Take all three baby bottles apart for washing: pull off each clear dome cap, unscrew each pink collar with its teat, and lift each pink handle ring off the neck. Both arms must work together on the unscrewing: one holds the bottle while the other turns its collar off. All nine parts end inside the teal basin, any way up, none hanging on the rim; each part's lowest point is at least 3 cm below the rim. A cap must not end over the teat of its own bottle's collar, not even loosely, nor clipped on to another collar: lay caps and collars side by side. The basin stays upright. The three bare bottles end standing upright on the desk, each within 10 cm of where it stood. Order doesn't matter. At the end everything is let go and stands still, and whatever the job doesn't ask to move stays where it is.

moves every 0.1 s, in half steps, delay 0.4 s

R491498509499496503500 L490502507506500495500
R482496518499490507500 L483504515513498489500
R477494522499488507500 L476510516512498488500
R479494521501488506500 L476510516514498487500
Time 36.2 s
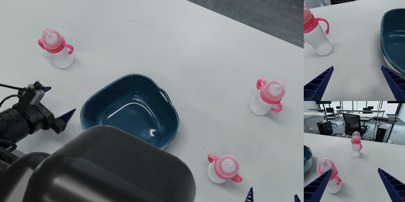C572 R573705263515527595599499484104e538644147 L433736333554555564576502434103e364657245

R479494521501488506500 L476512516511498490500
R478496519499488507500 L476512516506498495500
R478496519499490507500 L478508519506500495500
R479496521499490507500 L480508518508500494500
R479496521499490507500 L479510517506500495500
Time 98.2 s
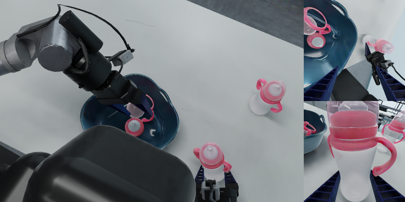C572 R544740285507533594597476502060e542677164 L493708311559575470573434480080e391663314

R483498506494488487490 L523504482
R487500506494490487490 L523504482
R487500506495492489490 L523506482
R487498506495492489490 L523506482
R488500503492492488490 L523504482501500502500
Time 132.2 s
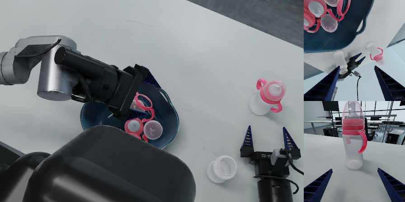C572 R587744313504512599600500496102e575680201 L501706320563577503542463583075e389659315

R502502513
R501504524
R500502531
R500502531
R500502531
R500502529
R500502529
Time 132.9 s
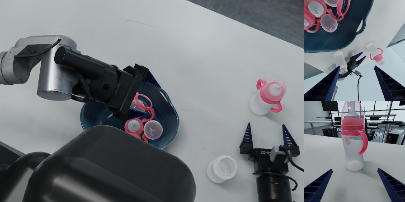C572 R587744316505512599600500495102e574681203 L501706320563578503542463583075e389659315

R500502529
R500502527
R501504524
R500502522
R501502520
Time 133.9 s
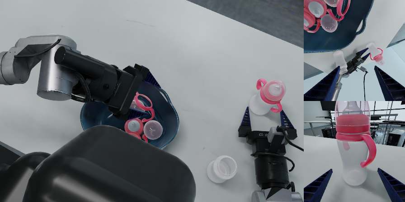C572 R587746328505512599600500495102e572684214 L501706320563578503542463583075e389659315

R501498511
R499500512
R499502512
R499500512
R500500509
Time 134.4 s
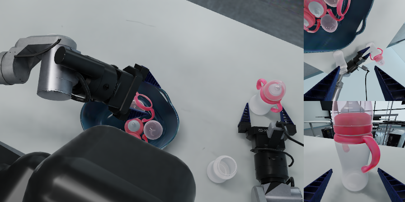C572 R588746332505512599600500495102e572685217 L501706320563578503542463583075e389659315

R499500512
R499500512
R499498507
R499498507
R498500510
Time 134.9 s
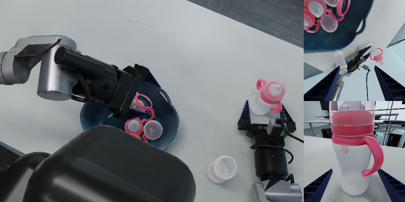C572 R588747334505513599600500495102e571685220 L501706320563578503542463583075e389659315

R500500509
R500498504500498500460
R500498504500498500460
R500498504502500499460
R501498502502500499460
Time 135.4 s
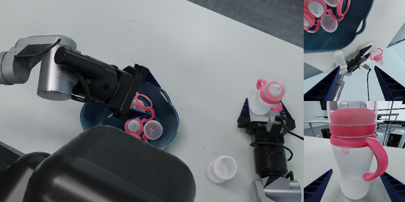C572 R588747336505512599600500495102e571685222 L501706320563578503542463583075e389659315

R498498501500500500460
R500498500499500498460
R503498501500500500460
hold
hold
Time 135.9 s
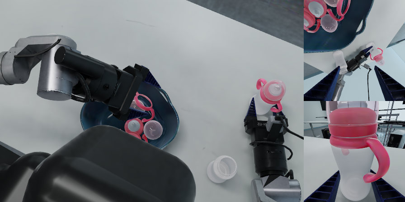C572 R587747336505512599600501495061e570685223 L501706320563578503542463583075e389659315

hold
hold
hold
hold
R498488501494498496490
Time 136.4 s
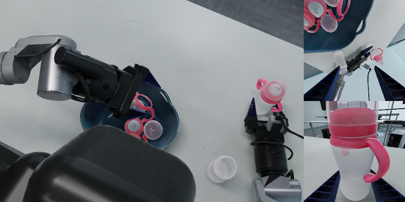C572 R588747336505512599600501495061e571685222 L501706320563578503542463583075e389659315

R496476500489496492490
R495468498488496494490
R495478498490498498490
R491478500488496493490
R484480499481492487490
R484474499481492489490
R479478499484492490490
R475482499486490489490
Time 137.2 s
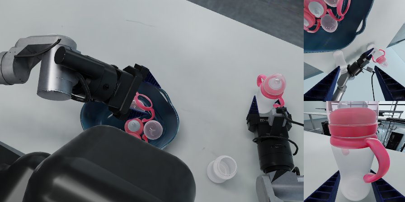C572 R587742336503522597600494499061e575681216 L501706320563578503542463583075e389659315

R472484498485490487490
R472488498485488487490
R471490499489488490490
R473492500490486489490
R471494499490484489490
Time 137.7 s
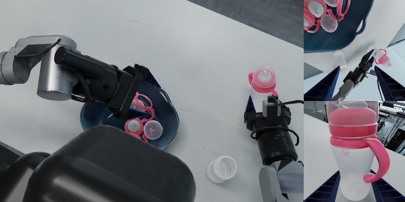C572 R582737336498539592598482509061e576681211 L501706320563578503542463583075e389659315

R471498499492484488490
R468498498493484490490
R468502498493482490490
R468502498496480491490
R470504497496480491490
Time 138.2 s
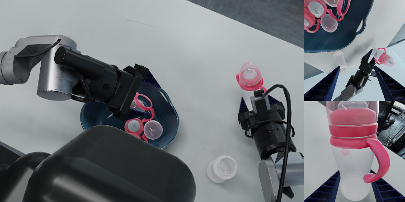C572 R575736335492549587594474524060e578679211 L501706320563578503542463583075e389659315

R477502498498484492490 L511500504
R482502500499486494490 L523502507
R483504497498488496490 L530504508
R488504497500488496490e505492506 L528504508
R488504497500488496490 L528504507
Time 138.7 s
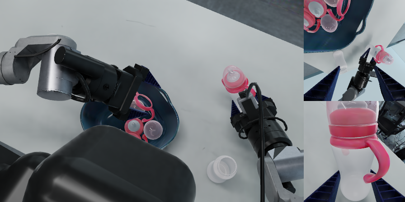C572 R567736334482554582586467540060e582674214 L501706320563578503542463583075e390659316

R490504498501490497490 L528504507
R491502500501490497490 L528504507
R492506497500490496490 L528504508
R491504500500490496490 L528504507
R490504498501488497490 L528504507
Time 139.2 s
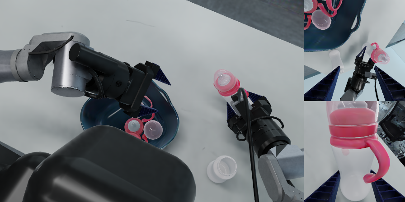C572 R563737334475555580579464550060e584670216 L508706322563578503542463583075e396662318

R490504498503488496490 L528506507
R494506496501488497490 L528506507
R490506498501488497490 L528506507
R491504500501488497490 L528504507
R493502499500492500490 L517504503
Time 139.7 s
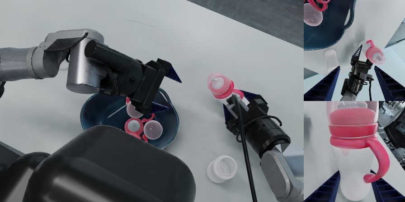C572 R560737333468555577572460558060e586667219 L515707324563577503542463583075e404664321

R497504499502494499490 L514504502
R495506498502492499490 L517504503
R492506497501492502490 L520504504503500501500
R495504498502492499490 L518504505
R495504498502494499490 L517504503
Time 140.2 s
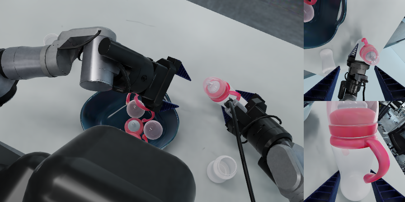C572 R558738333462555574564458564060e585668220 L521708326563577503542463583075e410666322

R495504498500494500490 L515504504
R495504498500494500490 L512504503
R497504499503496501490 L512502501
R497504499501496502490 L512502501
R496506497 L509502500
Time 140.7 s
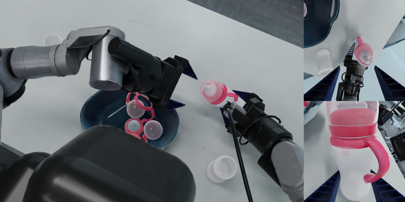C572 R556738333456554572558455568060e584671220 L525708327563578504541462583075e414666323

R498502501500498500490 L507504501
L507504501
R498500501500498500490 L510504502
L510502502
R498500501503498501490 L510502502
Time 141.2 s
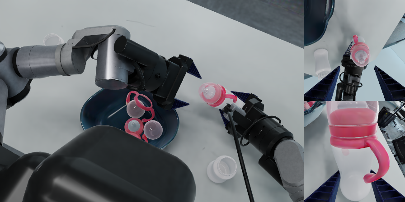C572 R555739332454554570555455571060e583672221 L528708328563578504541462583075e417667323

R498500501 L511502499
R498504496 L511504499
R496502497500496500490 L510504502
R496502497 L510502502
L506500499
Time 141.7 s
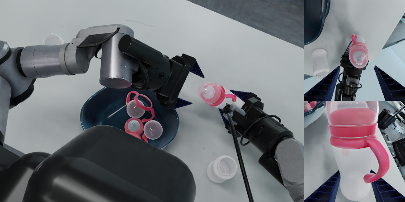C572 R555739333452553570553454571060e582673221 L530709328563578504541462583075e419667323

hold
hold
hold
hold
hold
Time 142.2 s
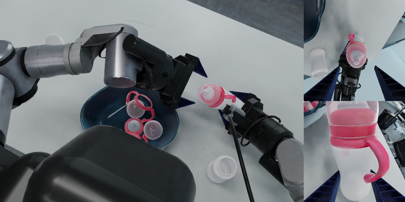C572 R555739332452553570553454572060e582673221 L532709329563578504542462583075e421667323

hold
L520524499
L538548500501500497500
L538552500
L532548502
L519528502498498501460
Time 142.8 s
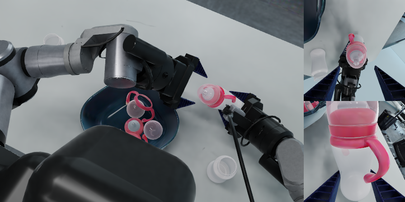C572 R555739332451553569552454572060e582673221 L533710329563578504542462583075e422668323

L505510502498498501460
L501500502500500500460
L498498501500500500460
L485480501500500500460
L469462500500500500460
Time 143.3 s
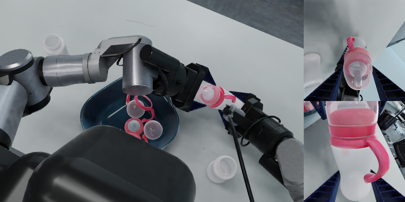C572 R554739332451553569552454572060e582673221 L540720328564577504541462583060e428672321

L453446498500498504490
L440438495500494509490
L434458496501492515490e471478509
L431490495501490520490e480488505
L433516494501490520490
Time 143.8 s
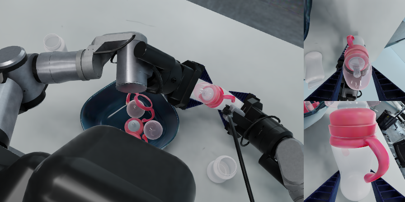C572 R554739332451553569552454572060e582673221 L536715328563578504541462583059e425670322

L434524496502490517490
L436534495499492516490
L436538495499492516490
L436540495499492516490
L437542495501494515490
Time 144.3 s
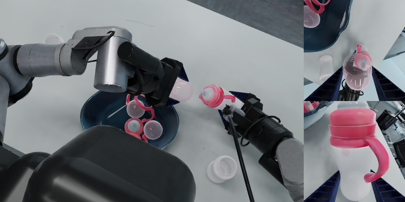C572 R554739332451553569552454572060e582673221 L519711328550586509539468586059e418665324

L440544495500492513490
L439544494500492513490
L437544495501494515490
L439544494499494516490
L442546495498492514490e477518480
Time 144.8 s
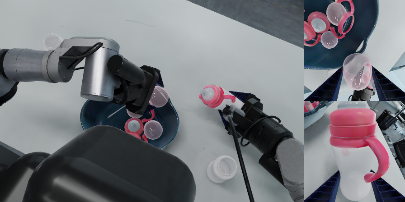C572 R554739332451553569552454572060e582673221 L503720327537592512537473589059e410666322

L440546495498492514490e477520480
L444548494499490516490
L445548497502490517490
L448552494498490519490
L454548496498490519490
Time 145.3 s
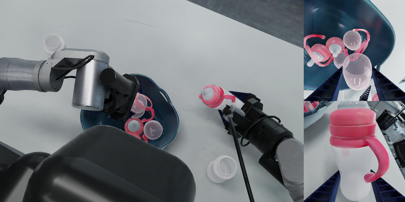C572 R554739332451553569552454572060e582673221 L487732326524596514534478592059e403668319

L470534497500492513490
L484532499498496510490
L492532502500496509490
L495530503501496506490
L496524500500498504490
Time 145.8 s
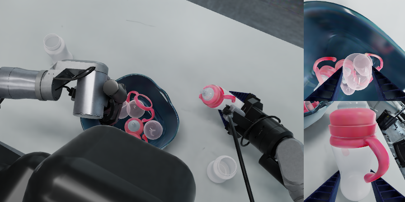C572 R554739332451553569552454572060e582673221 L475744325508599515528483594059e402671316

L496518500500498504490
L497516499
L498510501
L498510501
L498510501
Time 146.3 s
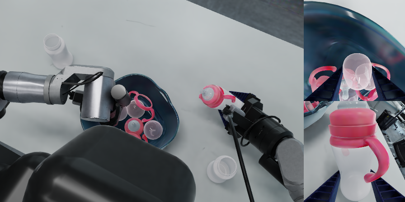C572 R554739332451553569552454572060e582673221 L473751325501599515527485595058e405674315

L497512499
L499510498
L499506498499500503514
L499500498499500503511
L500498500500500500508
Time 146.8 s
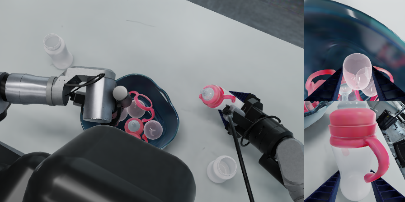C572 R554739332451553569552454572060e582673221 L473753326500599515526485595058e405675314

hold
hold
hold
hold
L499470498502502499500
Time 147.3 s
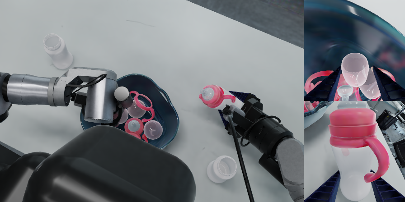C572 R554739332451553569552454572060e582673221 L473754326500599515526485595068e406675315

L502442495501504497500
L529428495506518488500
L549426496512530483500
L562438495512530483500
L567448497510528484500
L572454497508526485511
L572454498507524488511
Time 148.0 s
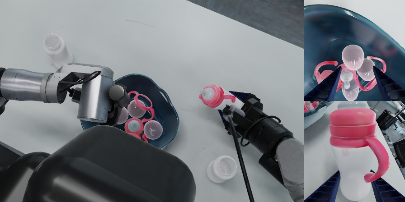C572 R554739332451553569552454572060e582673221 L476743325506598518534481592068e405672317

L572456498507526488506
L572456501507526488500
L568456503507526488500
L570454506509526487500
L568454507509528487500
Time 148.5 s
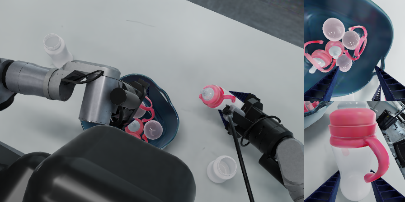C572 R554739332451553569552454572060e582673221 L493730324523595522552469579078e410669320

L570454506507530488500
L567458510507530488500
L566460513509530487500
L560470513509530487500
L556478511509532487500
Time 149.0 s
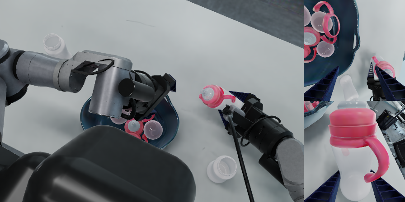C572 R554739332451553569552454572060e582673221 L510719325539590521567457561078e417665324

L554494512507532488500e516510497
L556506511507532488500e519516493
L548524508506528488500
L538530506505522491500
L528532502505516496500
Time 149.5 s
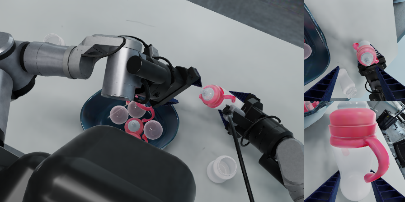C572 R554739332451553569552454572060e582673221 L526711327555582514575444534078e422663326

L519520502503510496500
L515518499
L515518499
L513518498
L509514500
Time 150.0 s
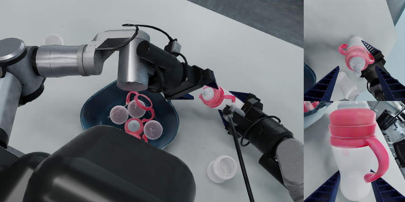C572 R554739332451553569552454572060e582673221 L537716329564577506576436514078e426666324

L509510500
L508508498
L508508498
L508508498
L507508501
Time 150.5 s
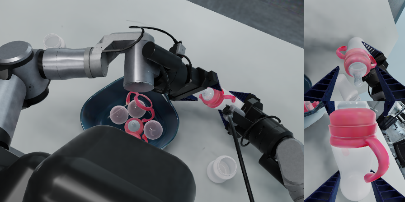C572 R554739332451553569552454572060e582673221 L540720329564577505576436513078e429668323

L504504500500502500460
L504502498500502500460
L504500498500500500460
L501502497500500500460
L501502497500500500460
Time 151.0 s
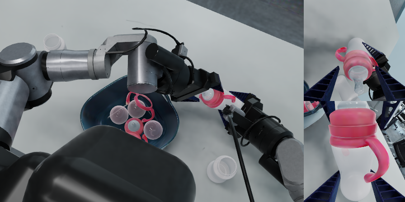C572 R554739332451553569552454572060e582673221 L542722329564577505576436513071e430669323

L501500497500502500460
L501500497471466499490
L501502497441430497490
L501500497433420494490
L500500500433420494490
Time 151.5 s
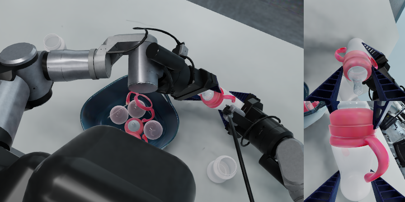C572 R555739332451553569552454572060e582673221 L542722329564576505576436513060e431669322

L500500500433422494490
L500498500433422494490e510552455
L500498500433420494490e515554448
L500500500432418493490
L496494500451442495490
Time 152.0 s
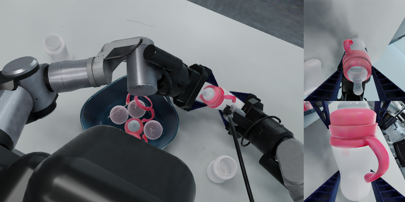C572 R555739332451553569552454572060e582673221 L542722329564577504541461583060e431677317

L491488500472466498490
L481476502477472498490
L474466501477472498490
L483478502488484497490
L496492502
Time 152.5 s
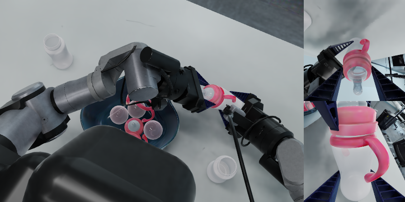C572 R555739332451553569552454572060e582673221 L541721329564577504479513597060e434687307

Le496496506
Le497494508
hold
hold
hold
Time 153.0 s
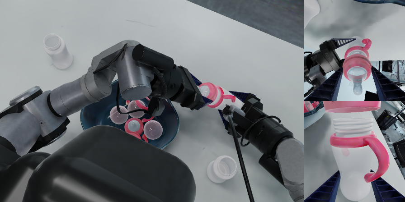C572 R554739332451553569552454572060e582673221 L538717328564576504465525590060e432689305

L479486497500504504490
L457476494501508511490
L442484495503508512490
L437498488503508510490
L430514485501506511490
L433520486499506512490
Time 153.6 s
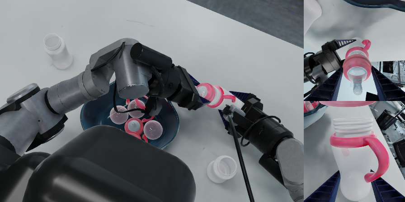C572 R555739332451553569552454572060e582673221 L535716328562578502466524591060e430688307

L432524484498506510490
L433524486498504510490
L432526484499504512490
L434526483498506510490
L431528482498504510490
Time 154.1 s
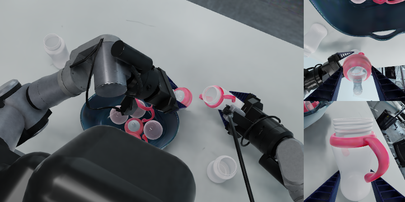C572 R555739332451553569552454572060e582673221 L518717324555584499471520593060e420686308

L432528484498502510490
L434526483496504511490
L432526484497504512490
L432526484497504512490
L433528481497504512490
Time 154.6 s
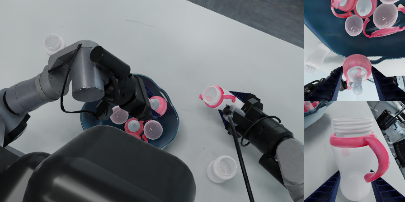C572 R555739332451553569552454572060e582673221 L501724320547588496473519594060e407686305

L432528484495504513490
L433528481495504513490
L435532485494504516490
L439534483493504519490e471474505
L462522490497502512490e480476510
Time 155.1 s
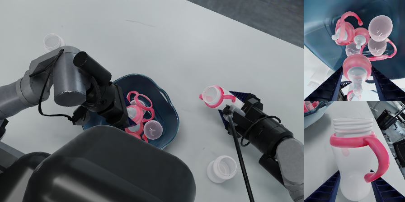C572 R555739332451553569552454572060e582673221 L484731315537593491475519595060e396683301

L476524492495504513490
L480532492494504516490
L480532492494502516490
L490526494497502508490
L499524498e497492508
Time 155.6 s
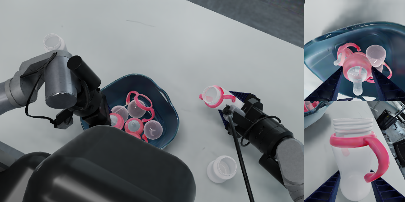C572 R555739332451553569552454572060e582673221 L471737312524596486476520595060e390679300

L499522498e495490507
L497516499
L500514500
L500512500
L499512498
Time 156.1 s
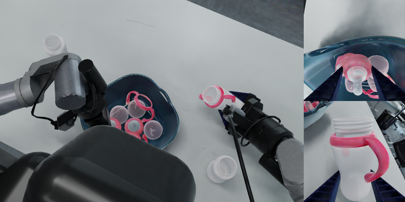C572 R555739332451553569552454572060e582673221 L468744310517597483476521595060e392679302

L499512498
L498512496
L497506499500500500514
L497502499500500500510
L498500501500498500508
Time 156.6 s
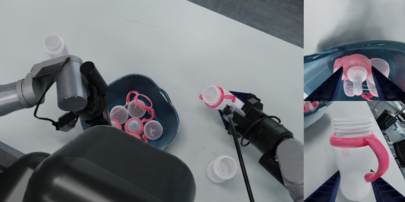C572 R555739332451553569552454572060e582673221 L468747311516597483476520595060e392680302

hold
hold
hold
hold
hold
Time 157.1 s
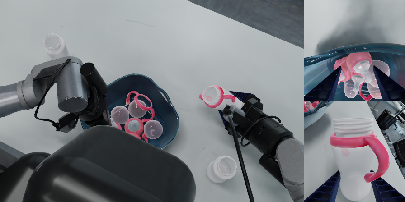C572 R555739332451553569552454572060e582673221 L468748310517597483476521595069e392680302

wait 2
L498474501
L497450504502502499500
L527438518511506490500
L550438525515508486500
L560442524514506487500
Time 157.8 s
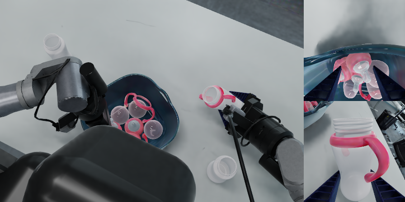C572 R555739332451553569552454572060e582673221 L468747310516597483475521595069e392680302

L562450523510504489500
L564452522509504487510e534488535
L564454522507502488510e537484535
L563456521506502490506
L565458520506502490500
